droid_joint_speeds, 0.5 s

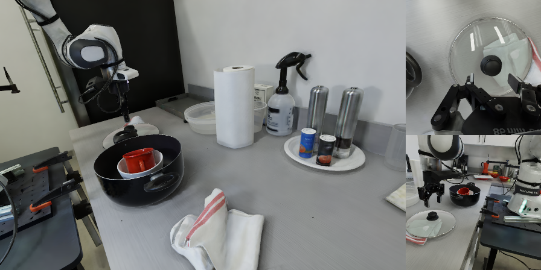R joints 26 17 -6 -142 11 160 25, 453 173 113, 1 7 -100, 26 96 7, 70. Camera 250 -668 387, 51 74 -43, 79 -60 -9

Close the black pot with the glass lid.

[0.04, 0.01, -0.04, 0.01, 0.04, 0.00, -0.03, 0.21]
